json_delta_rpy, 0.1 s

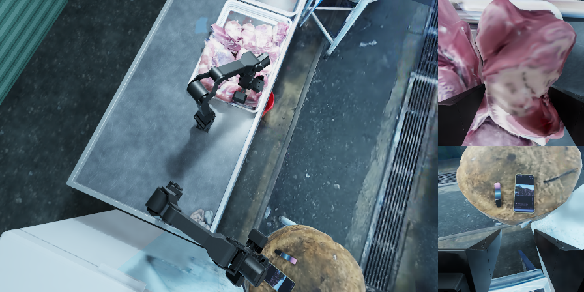R 412 -267 228, 55 -11 -83, -20 -98 0, 46. L 121 402 91, 0 -2 -100, 4 -100 2, 86. Camera 197 -86 1082, -8 18 -98, 92 39 0

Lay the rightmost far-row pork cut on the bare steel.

{"right": {"grip": 0.54}, "left": {"position": {"x": 0.0, "y": 0.1, "z": -1.5}}}
